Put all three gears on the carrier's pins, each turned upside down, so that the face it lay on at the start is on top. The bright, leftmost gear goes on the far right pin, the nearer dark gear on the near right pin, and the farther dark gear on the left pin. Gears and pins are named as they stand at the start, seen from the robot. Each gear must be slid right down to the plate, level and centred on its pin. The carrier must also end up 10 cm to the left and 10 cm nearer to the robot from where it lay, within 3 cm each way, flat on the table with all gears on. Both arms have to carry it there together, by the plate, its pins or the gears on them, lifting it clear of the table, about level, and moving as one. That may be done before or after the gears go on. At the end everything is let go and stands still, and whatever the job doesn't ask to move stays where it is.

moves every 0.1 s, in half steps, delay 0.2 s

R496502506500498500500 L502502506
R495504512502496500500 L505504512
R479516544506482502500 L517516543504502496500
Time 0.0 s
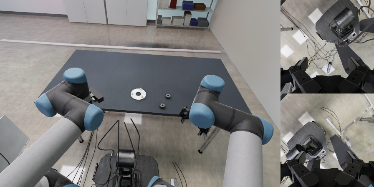C546 R570660346500600498570499428085 L442663356496600497571501430085

R467528571510470501500 L530526570506504494500
R447546614516452503500 L547542613507508489500
R429560646522438504500 L561554644511510485500
R417572671526428504500 L571564669511512483500
R408578686528422504500 L577570685513512483500
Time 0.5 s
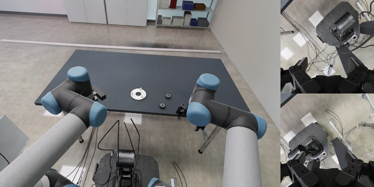C546 R566663357499600504579503439085 L446666365499600500570500428085

R403582692528418504500 L579572692513512481500
R401582694528416504500 L582574696515512481500
R401582696529416506460 L582576698515512481460
R401582698531416506460 L582576698515512481460
R401582698531416506460 L582576698515512481460
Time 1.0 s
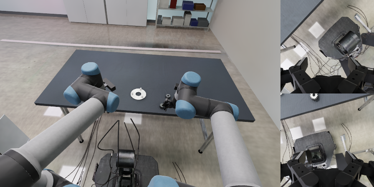C546 R553674385493598517597511477085 L458676393509599506565499424085

R399582700530416504490 L582576698513512481490
R399582698530416504462 L582578698513512483462
R399582698530416504478 L582578698513514483477
R401582698530416504489 L582578698513514483489
R401582698530416504489 L582578698515514481489
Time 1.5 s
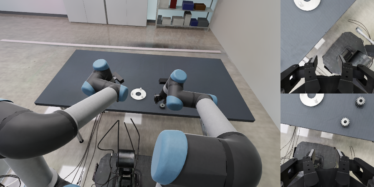C546 R539685415481594527597513522045 L470687423519597513560499420045

R401584698530416504500 L582580698515512481500
R401586698531414506500 L582580696515512481500
R404594690528418504500 L579588690513512481500
R406602684528420504500 L574596683513512483500
R418604659524432504500 L565600659511510485500
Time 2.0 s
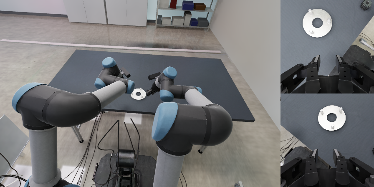C546 R525697445466589530578508563033 L483698453530594518554499416034

R428604636520440504500 L555600636509510487500
R447592596514456503500 L540588599507506491500
R461580567510470501500 L528576570504504494500
R475560538506482502500 L515556541
R485542519502490502500 L508540523
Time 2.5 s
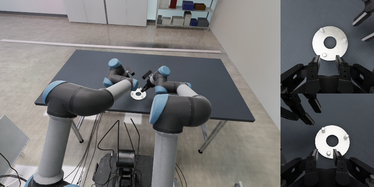C546 R515710467456585528554501584033 L492711474537590522550500413034

R491528509 L503526512
R494518502 L500518504
R496512500 L500512502
R496510498 L498508500
R498508498 L498506500
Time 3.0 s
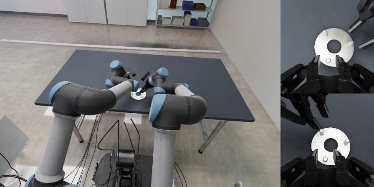C546 R513715469454585527551500586033 L493715477538590522550500413034

R498506498 L498504500
R498504498
hold
hold
hold
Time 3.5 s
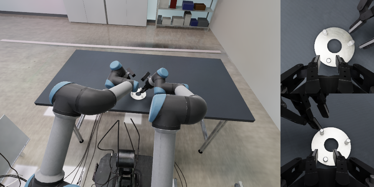C546 R513716469454585527550500586033 L493716477538590522550500413034

hold
R500508500 L502506498
R500514500 L502514498500502500500
R502534498500502500500 L504534500
R502552496500504500500 L504554500500506500500
R504568496500506500500 L506570498500506500500
R504576494500506498500 L506578498500508500500
R504574494500506498500 L506576498500506500500
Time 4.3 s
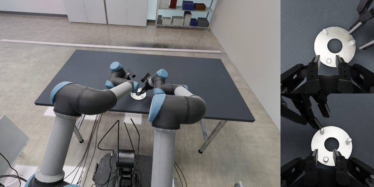C546 R513720469454585527551500586033 L493720478538590521549500413034

R504568494500506498500 L506572496
R504552496 L504556496
R504536496 L502540496
R502522498 L502526496
R502512498 L502516496
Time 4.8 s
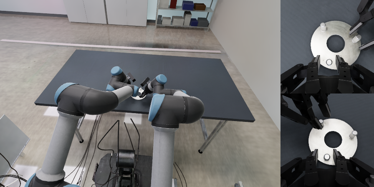C546 R513729468455585528553500585033 L494729478539590521547500412034

R502508498 L502510496
R502506498 L502508496
R502504498 L502504496
hold
hold
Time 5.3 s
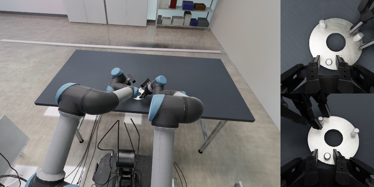C546 R513731468456585528554500584033 L494731477539590520546500411034

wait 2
L500496502
L500496502
L500496502
L500496502
L500496502
L500496502
L500496502
L500496502
hold
R500498502500500500466 L500498502500502500466
R500498502500500500466 L500498500500502500466
R500496502500500500466 L500498500500502500466
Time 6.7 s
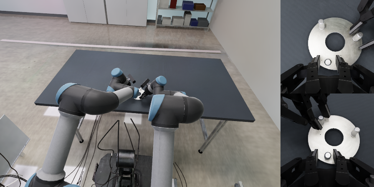C546 R513731468456585528554500584033 L494731477539590520546500411034

hold
R500498500500500500480 L498498500500500500479
R500498500502500500486 L500498500500500500486
R500492500502500502486 L500494500500500500486
R500488500502500500486 L500490500500500500486
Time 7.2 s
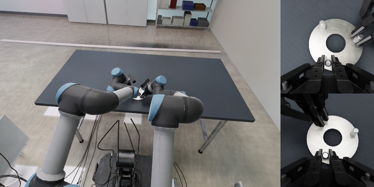C546 R513731468456585528554500584014 L494731477539590520546500411014

R500468500 L500470500
R500450500 L500452500
R489440491 L489442491
R481436483 L481438483
R453450460 L453450460
R427464437 L427466437
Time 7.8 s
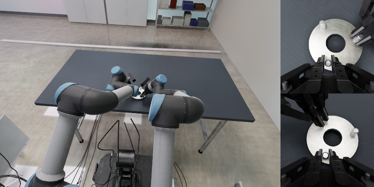C546 R513726468455585528554500584014 L493726477539590520545500411014

R405478417 L405480417
R390486404 L388490404
R384492399 L382494399
R379496395 L379498395
R397506410 L397508410
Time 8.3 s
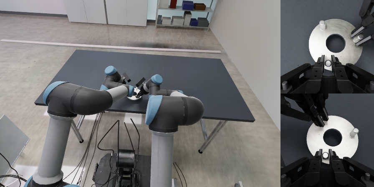C546 R501722457455585528554500584014 L481722466539590520545500411014

R414516424 L414518424
R442530448 L442532448
R465540467 L463542467
R480544481 L480546481
R489546489 L489548489
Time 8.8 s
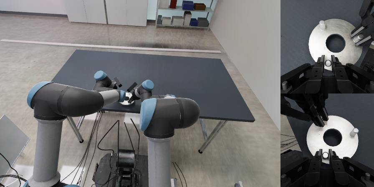C546 R488724446456585529554500584014 L468724455539590520545500411014

R493544492 L493546492
R496538494 L496542494
R498530494 L498534494
R498524494 L498526494
R498518494 L498520494
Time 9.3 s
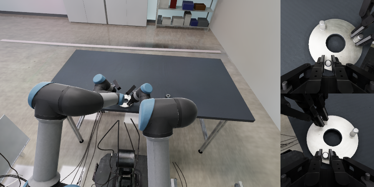C546 R486729446456585529554499584014 L467729455539590520545501411014

R498514496 L498516494
R498510496 L498514496
R498510496 L498512496
R498506496 L498510496
R500504496 L498506498
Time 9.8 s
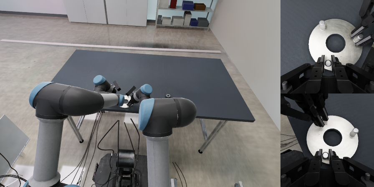C546 R486731445456585529554499584014 L467731454539590520545500411014

L500504498
L500504498
L500504498
L500504498
R500502498498500500520 L500502498498500500520
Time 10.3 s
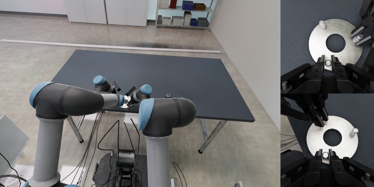C546 R486731445456585529554499584014 L467731454539590520545500411014

R500500498498500500520 L500500498498500500520
R500492498498500500520 L500494498498500500520
R500486498498500500520 L500488498498500500520
R500464498498500500514 L500466498500500500513
R500442500 L500444500
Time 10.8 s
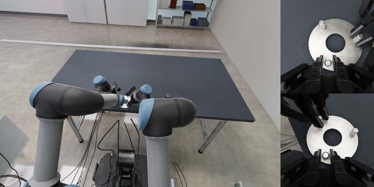C546 R486731445456585529554500584034 L467731454539590520545500411033

R502424502488510505500 L482432503502498500500
R504414504479520508500 L462426507
R508416505459538513500 L413436515502492500500
R515418507441554519500 L369446520502490500500
R519422509427566522528 L329456525502486500528
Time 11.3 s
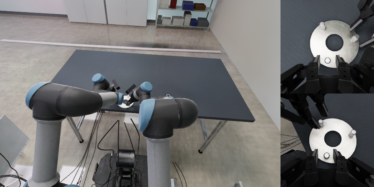C546 R486724444456586525558506581034 L464725453539590519546499411034

R523424510418574524528 L302464530502484500528
R523424510414578525528 L288476531502482500528
R525424510412580527528 L282486531502482500528
R525428510410582527515 L306504527502484500515
R525430510410582527500 L331518523502486500500
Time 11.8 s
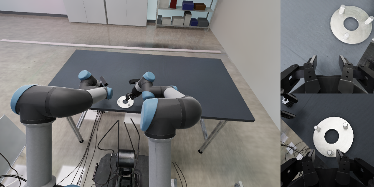C546 R489715445451587507579541547061 L437721457537590523553499415061

R525432510408582527500 L379520517502490500500
R523434510408582527500 L419518514502494500500
R523434510408580527500 L453512510
R523436512408580527500 L477504508
R523436512408580527500 L489498507
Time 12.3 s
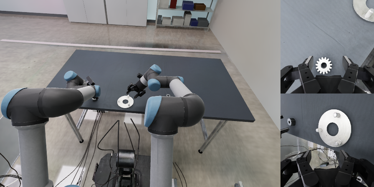C546 R492705446438578490579560487061 L416725459536590525558500418062

R525436512408582527500 L494496506
R525436514408582527500 L498494506
R525436514408582527500 L498492506
R525436514408580527500 L500492506
R525434516408580527500 L500494504
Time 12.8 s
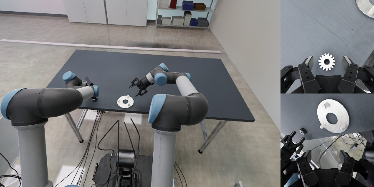C546 R495697448423562486553549431061 L415725459536590525558500419062

R523438514416574525500 L500496502
R523440512423566522500
R519452509445550516500
R515462507463534513500
R510472503479520508500
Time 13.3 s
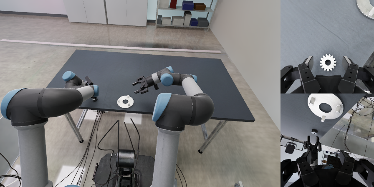C546 R497690450412547493516515403061 L415725460536590526558500419062

R506478502490512505500
R506482502496506502500
R504484502
R504486502
R504490502
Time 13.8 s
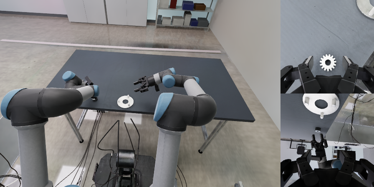C546 R498687450410544496507506400061 L415725460536590526558500419062

R502494500
hold
hold
hold
hold
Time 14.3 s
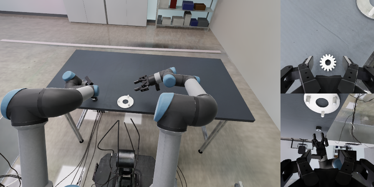C546 R499686450410544497506507400061 L415725460536590526558500419062

hold
L500506500
L500512500
L500518500
L500526500
L500534500
L500538500
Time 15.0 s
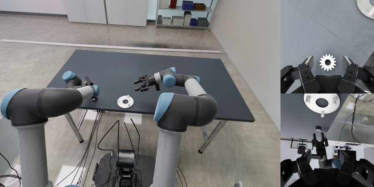C546 R499686450410544497507507400061 L415725460536590526558500419062

L500540500
L500542500
L498542498
L498542498
L500534498
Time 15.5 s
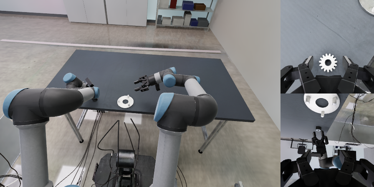C546 R499686450410544497507507400061 L415729460536590526558501419062

L500526498
L500520498
L500516498
L500512500
L500510500
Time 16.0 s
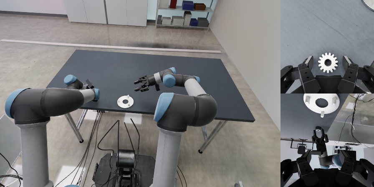C546 R499686450410544497507507400061 L415732460536590526558501419062

L498508500
hold
hold
hold
L500496502
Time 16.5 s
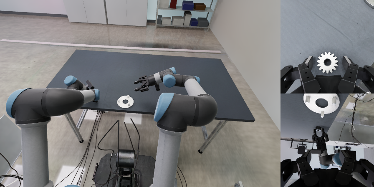C546 R499686450410544497507507400061 L415734460536590525558500419062

L500494502
L500494502
L500494502
L500496502
L500496502
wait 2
L500496500500500500460
L500496500500500500460
L500496500500500500460
hold
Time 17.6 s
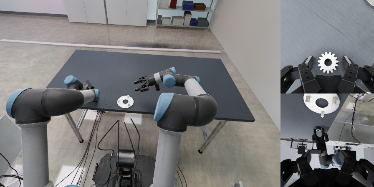C546 R498686450410544497507507400061 L415734460536590526558500419061

L500492500500500500460
L500486500500500500460
L502464500500500500460
L502446500498500500460
L522428496493492489490
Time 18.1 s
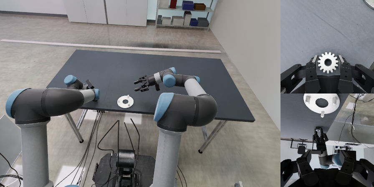C546 R498686450410544497507507400061 L415733460536590525558500419039

L544418495486484477490
L583414487474470456490
L617412485463460437490
L643410481456450423490
L659410480449446414490
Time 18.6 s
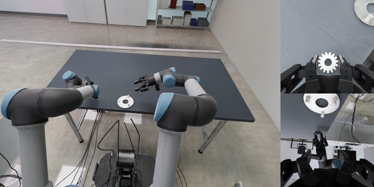C546 R498686450410544497507507400061 L421722459544587523564487424039

L667408477447442410490
L671408477445442406490
L673410474445442406490
L672410473444442404490
L668416473445444406490
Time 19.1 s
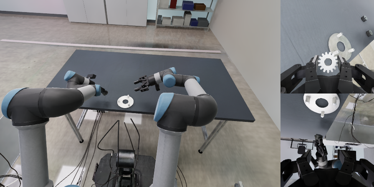C546 R498686450410544497507507400061 L445708457573565521566441454039

L630438474456458427490
L626442474456458429490
L600458474466468445490
L606456476463466441490
L587468479470474452490
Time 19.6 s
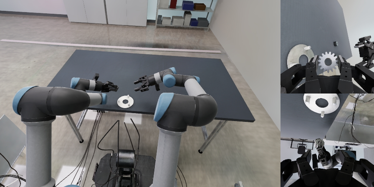C546 R498686450410544497507507400061 L465696455587537531543411485039

L603460478465466443490
L605458478463466441490
L609456479463462437490
L591464481468470448490
L567476485477478460490
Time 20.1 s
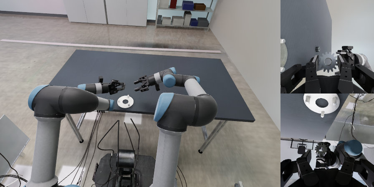C546 R498686450410544497507507400061 L480688452589518542517402506039

L543488489484486475490
L523500492491492485490
L514506495493496492490
L508510495
L504512498
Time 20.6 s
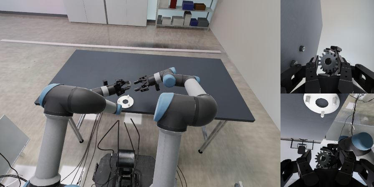C546 R498686450410544497507507400061 L488683451587508549500401516039

L502512498
L502510498
L500506498
hold
hold
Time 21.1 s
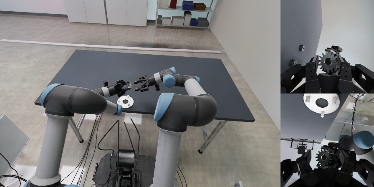C546 R498686450410544497507507400061 L489685450587508549499402518039

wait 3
R492498501
R484498501
R462498503
R444496504
R442498503
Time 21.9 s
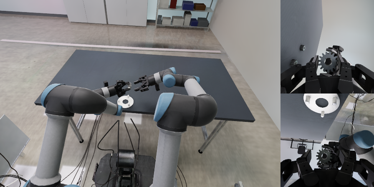C546 R498686450410544497507507400061 L489685450587508549499402518039

R446500502
R460502501
R472504500
R482506499498500500460
R490506501498500500460
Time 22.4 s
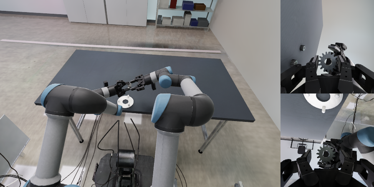C546 R490685451410544497507508401061 L488685450587508549499402518039

R494508500498500500460
R496508500
R496506500500500500460
R500504494500500500461
R500504494500500500461
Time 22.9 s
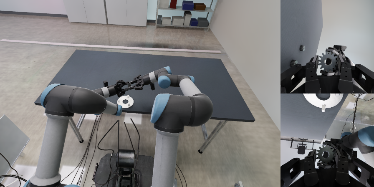C546 R489685451410544497507507400039 L488685451587508549499402518039

R500504494500500500461
R500504494 L504500498
R500504494 L504500498
R500504494 L504500500
R500504494 L504500500
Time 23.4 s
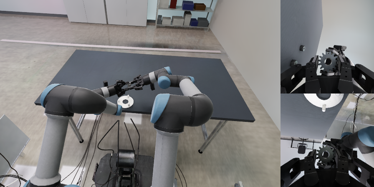C546 R489685451410544498506508400039 L488685451587508549499402518039

R500504494 L502500498502500500522
R500504494 L502500498502500500522
R500504494 L486500497502500500522
R502504494 L470500496502500500522
R502504496500498498490 L417500492500502500518
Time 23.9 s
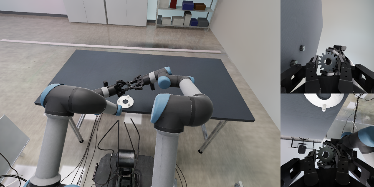C546 R489685451410544498506508401039 L488685451587508549499402518043

R500504498502496498490 L369502490
R498512502515482491490 L351504490
R497518508529470484490 L347504490
R495530516548452474490 L383504491
R494540523562440469490 L419504494
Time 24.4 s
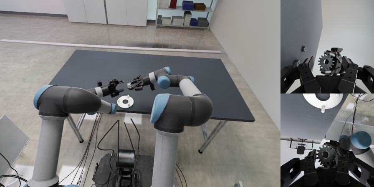C546 R489686450411546495510510401039 L473684449587508549499401517061

R494546527573430462490 L454506496
R492552529579424460490 L476508498
R492554531583420457490 L488508499
R493554533583418457490 L494508500
R493554535585418457490 L496508500
